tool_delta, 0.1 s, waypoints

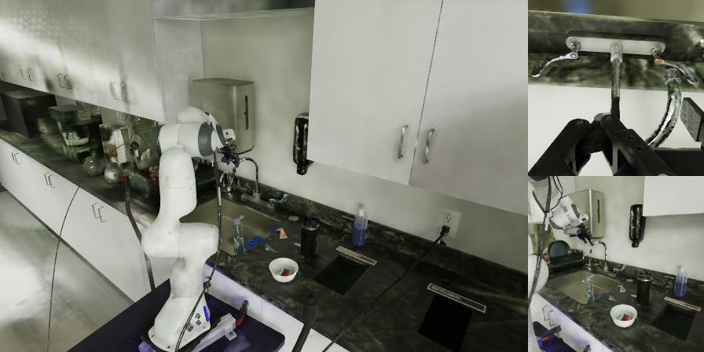R -163 609 1623, 33 83 45, -81 0 59, 60. Camera 1048, 0 38 92, 100 0 0

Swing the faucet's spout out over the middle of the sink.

R492513505500500500501
